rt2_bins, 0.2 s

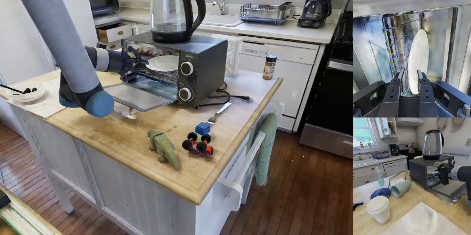R 623 -15 121, 88 -31 -36, 34 -12 93, 21. Camera 2 -557 419, 70 45 -55, 53 -85 -2

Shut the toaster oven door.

0 121 131 133 128 128 128 191
